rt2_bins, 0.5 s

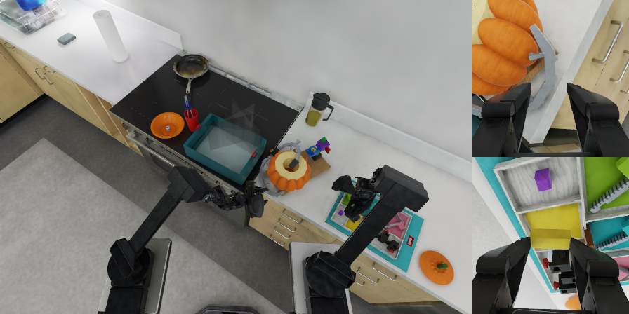R 246 -511 69, -16 -17 -97, 68 -73 2, 44. L 325 -143 59, 37 -77 -52, -83 -3 -56, 41. Camera -99 -23 1082, 51 2 -86, 5 -100 1

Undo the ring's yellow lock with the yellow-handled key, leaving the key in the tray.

0 127 127 120 130 130 128 255 128 128 128 128 128 128 125
